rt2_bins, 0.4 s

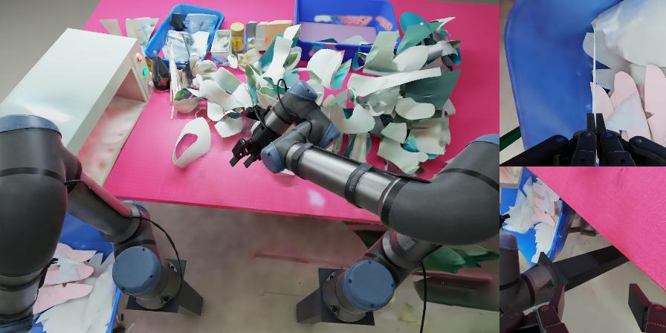R 347 58 211, -34 58 -74, 37 -64 -67, 60. L 52 677 -1, 36 -5 -93, -92 11 -36, 2. Camera -140 3 1012, 51 2 -86, 6 -100 1

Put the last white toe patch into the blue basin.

0 128 128 128 128 128 128 79 120 165 46 121 77 124 255
